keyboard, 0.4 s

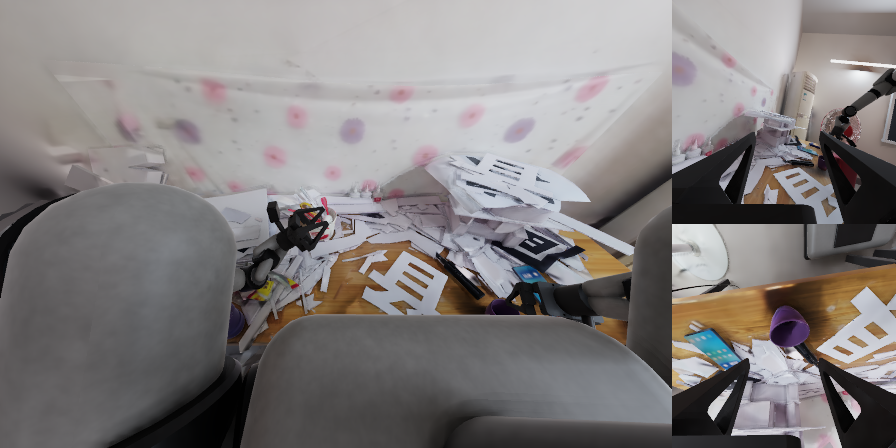R 473 461 181, 1 96 29, -99 -3 15, 84. L -35 350 370, 84 -47 27, 18 -23 -96, 78. Base. Camera 588, 0 71 70, 100 -1 0

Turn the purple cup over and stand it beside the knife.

R> r9
